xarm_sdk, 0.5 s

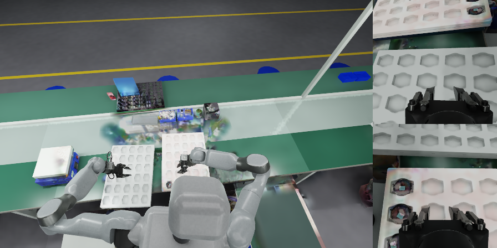R 442 54 101, 1 41 -91, 99 10 6, 41. L 404 389 100, 22 -51 -83, -97 -17 -16, 40. Camera -83 1 1450, 57 1 -82, 5 -100 3
right.set_servo_cartesian([441.8, 53.8, 101.5, 176.3, -24.1, 97.4])
right.set_gripper_position(386)
left.set_servo_cartesian([403.8, 388.8, 100.0, -169.1, -32.0, -86.1])
left.set_gripper_position(384)

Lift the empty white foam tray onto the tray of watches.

right.set_servo_cartesian([402.9, 187.7, 88.9, 173.2, -31.8, 99.0])
right.set_gripper_position(395)
left.set_servo_cartesian([373.4, 545.6, 92.5, -169.0, -25.2, -88.3])
left.set_gripper_position(389)
